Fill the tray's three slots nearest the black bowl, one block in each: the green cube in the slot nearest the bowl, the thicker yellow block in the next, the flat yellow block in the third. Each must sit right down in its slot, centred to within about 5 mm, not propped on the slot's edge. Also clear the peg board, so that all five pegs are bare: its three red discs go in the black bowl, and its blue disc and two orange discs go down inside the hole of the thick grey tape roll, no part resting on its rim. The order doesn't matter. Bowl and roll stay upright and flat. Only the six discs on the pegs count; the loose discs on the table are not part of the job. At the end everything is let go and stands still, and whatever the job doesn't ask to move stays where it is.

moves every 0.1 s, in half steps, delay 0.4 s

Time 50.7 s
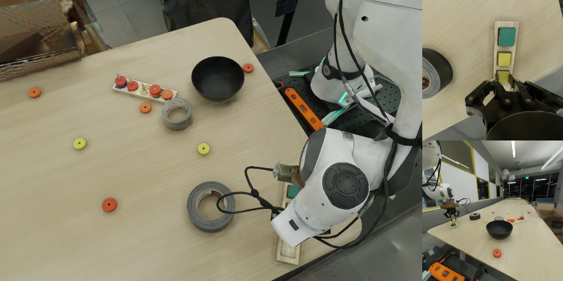C563 R551697285500600500598500478031e581558372

R501500502502500499522
R501498502502500499514
R501498502502500499505
hold
hold
hold
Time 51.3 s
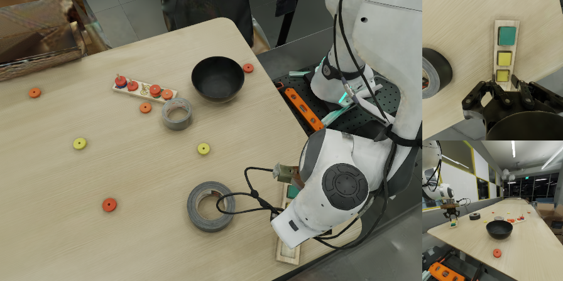C563 R551697284500600500598500478050e581558372

hold
hold
hold
hold
R503478500
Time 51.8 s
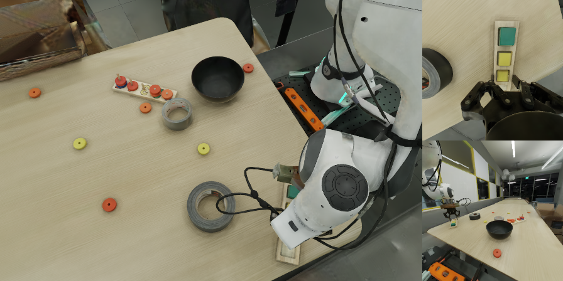C563 R551697285500600501598500478053e581557372

R503456500
R497428505499508498500
R492406515497518500500
R479402534497526500500
R469408550497530500500
R460426569500532500500
R453444583500534500500
R450462591500534500500
R449472594497534500500
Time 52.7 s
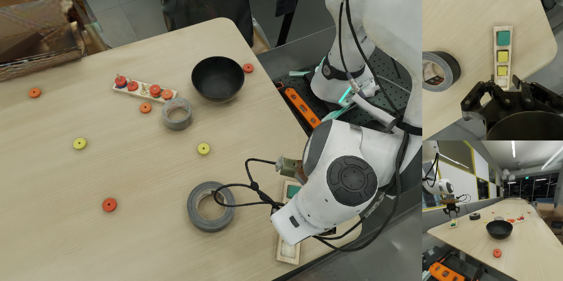C563 R549685285500600501596500471053e584554377

R451480596497534500500
R451484596497536500500
R452486594497536500500
R451490593497534500500
R452492592497534500500
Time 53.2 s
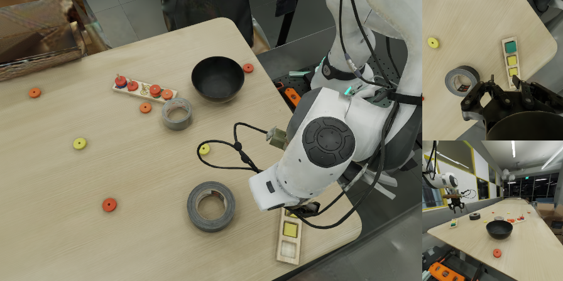C563 R538676296500600501589500454053e587550386

R451494590497534500500
R451494587496534501500
R451494587496534501500
R453494586496534501500
R451496584496534501500
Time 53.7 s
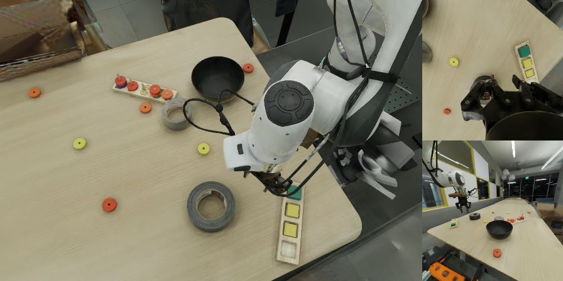C563 R526675311501600502577501437053e588548392

R450496583496534501500
R450496583494536502500
R450496583494536502500
R452496582494534502500
R450496580495534504500
